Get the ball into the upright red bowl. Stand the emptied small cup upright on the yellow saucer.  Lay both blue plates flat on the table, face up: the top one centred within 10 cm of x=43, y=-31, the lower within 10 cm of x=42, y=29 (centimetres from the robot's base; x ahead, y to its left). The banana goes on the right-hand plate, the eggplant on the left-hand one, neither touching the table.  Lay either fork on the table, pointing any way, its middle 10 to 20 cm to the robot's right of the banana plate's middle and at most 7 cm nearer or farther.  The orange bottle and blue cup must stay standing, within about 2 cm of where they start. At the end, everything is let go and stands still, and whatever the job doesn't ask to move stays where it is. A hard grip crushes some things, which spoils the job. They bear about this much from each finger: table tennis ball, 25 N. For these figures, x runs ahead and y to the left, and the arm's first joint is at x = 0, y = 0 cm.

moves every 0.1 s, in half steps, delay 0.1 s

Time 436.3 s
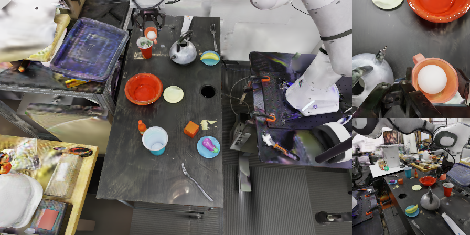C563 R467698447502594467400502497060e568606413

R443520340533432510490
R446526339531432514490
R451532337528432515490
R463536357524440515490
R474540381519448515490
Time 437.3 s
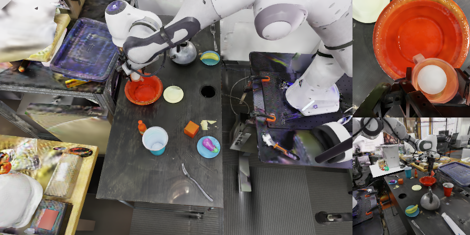C563 R451715405500600501417501444060e562606387

R510582489553494536490
R511552488559496542490
R509530496564496546490
R505512498570496552490e535556311
R503502495571496555490
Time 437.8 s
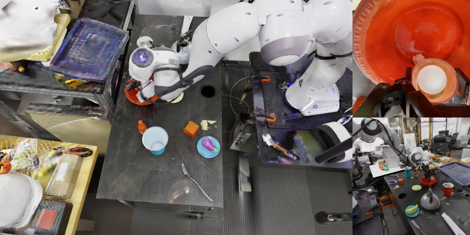C563 R452731406478590536417502444060e563611367

R497492494564494551490
R492488494556492545490
R497486496542492535490
R504484500533490528490
R502484501521492520490
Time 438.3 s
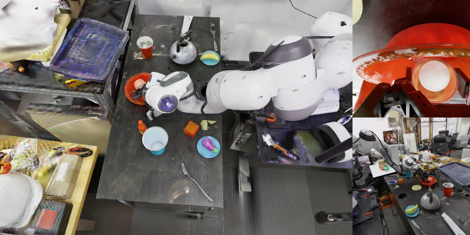C563 R454732405459564565417502445060e571628338

R500482500511492513490
R497482496504494509490
R495482493499494506490
R496480491497494505490
R495480488497494505490
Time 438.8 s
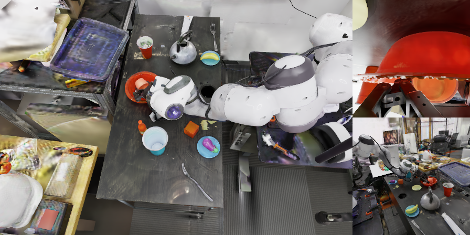C563 R455732407455556569417503444060e575636332

R497482489497496505490
R498484490
R500488491
R502494496
hold
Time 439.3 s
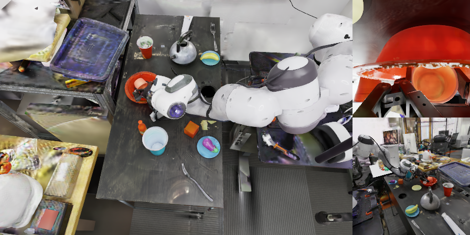C563 R454730405452556567419500442060e576636331

hold
hold
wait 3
R508486497490500493490
R518470496481500485490
R518456496471500478490
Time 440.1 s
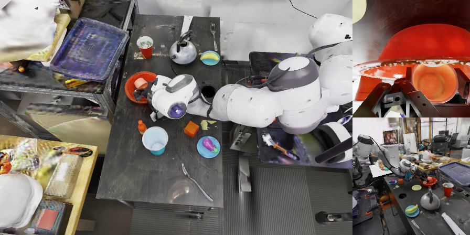C563 R454729406452556567419500442060e576633332

R517448493461500471490
R514434489462498474490
R514420487467498476490
R531426480465492473490
R550446474461484466490
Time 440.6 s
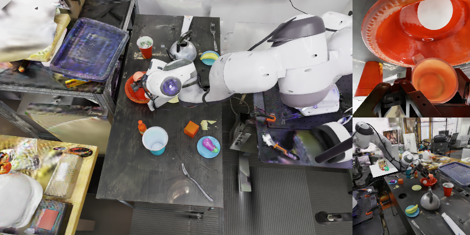C563 R454718407459573555419499441060e572610348

R572468470451474452490
R584474472442464443490
R585472474437458438490
R582466477436456436490
R581474474440454433490
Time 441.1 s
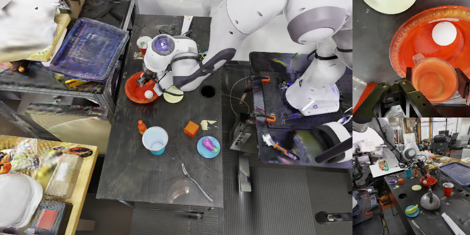C563 R465717405477594525430502429060e573591373

R577492468443454428490
R572512465446454425490
R566526469450456422490
R556542475456458419490
R550556481460458416490
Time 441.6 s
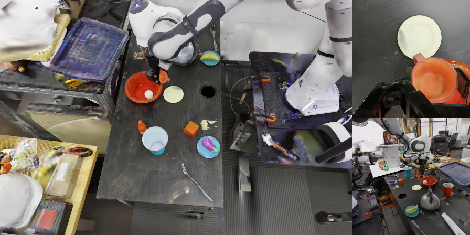C563 R482712401520597491454501411060e573591392

R544574484467462420490
R534582491474466428490
R504564502486478452490
R469550513495484475490
R454530519502488488490
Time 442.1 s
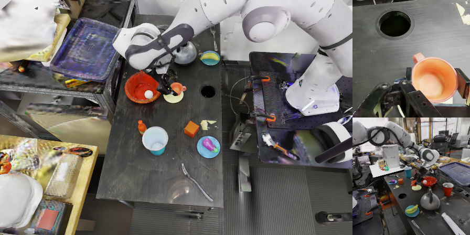C563 R497728396566573481475498403060e558622396

R470522518505492491490
R489536517506496492490
R509540514506498492490
R526532511506498492490e500510500
R526518511506500492490
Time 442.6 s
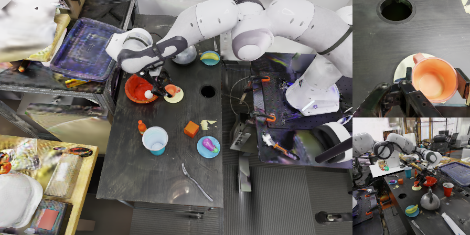C563 R492731397568572482478496402060e555638396

R520508513507500495490
R516504513507500495490
R514502512507500495490
R514500512507500495490
R514500512507500495490
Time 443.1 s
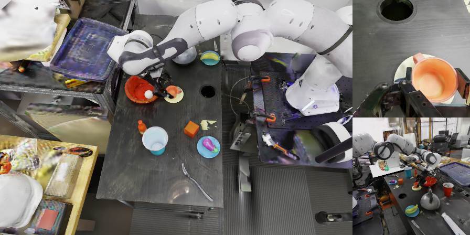C563 R494732397568571483478497402060e555639396

R514500507506500497520
R512498504505502496520
R506496501504502497520
R501496498503502499513
hold
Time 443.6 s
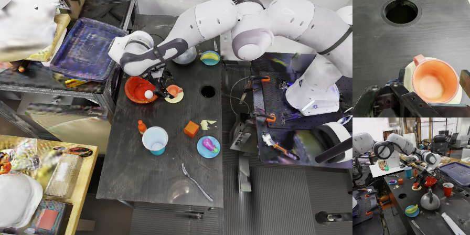C563 R495733398570570485479499402078e555638396

hold
hold
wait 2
R499480502
R501458503
R501416503503500508500
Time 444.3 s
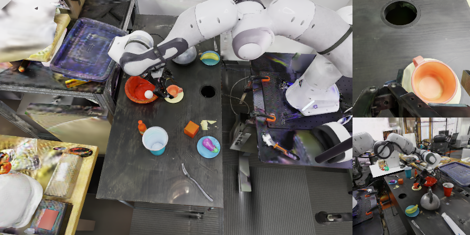C563 R495731398570570485479500402079e555635396

R503380504503500515500
R505360503507500530509
R516374499507500530509
R532364499509500543506
R547406495509500531500
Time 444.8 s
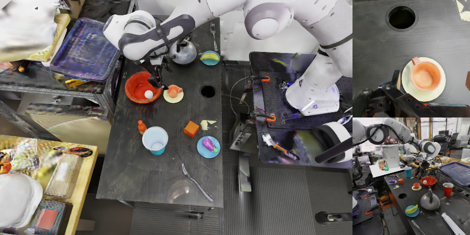C563 R490712399558581486478499402089e561613396

R542418497509498534500
R535428498511498535500
R521454499509500527500
R516470499506500519500
R511488501503500508500
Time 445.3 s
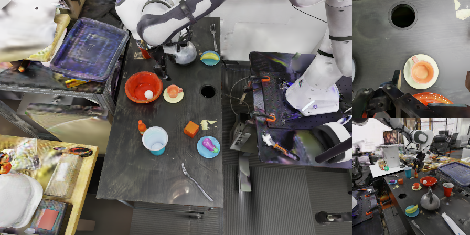C563 R493696399540591491478500402088e575587394

R504500505
R497506505
R491504504
R491500504
R493498505
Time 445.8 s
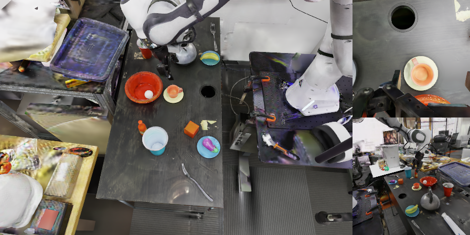C563 R495696398538592491478500402088e578584393

R494498503
R495498502
R496498500
R496498500
R496498500
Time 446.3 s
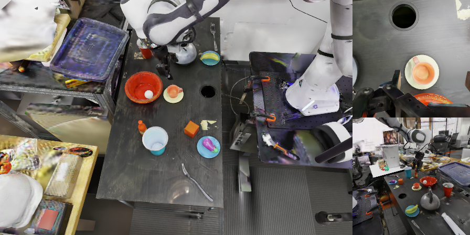C563 R495696399537592492478500402088e578584393

R497498501
hold
hold
hold
hold
